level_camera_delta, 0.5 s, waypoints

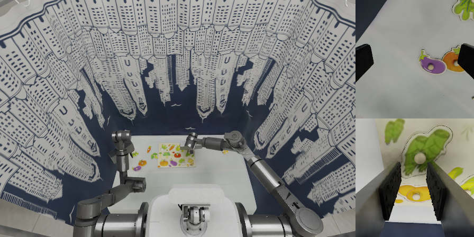R 86 1238 715, -2 98 22, -100 0 -8, 26. L -391 1172 595, -3 100 0, 73 2 69, 94. Camera 1277, -1 76 65, 100 1 0

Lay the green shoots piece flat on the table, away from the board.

R493505498500500500501 L500500500500500500500
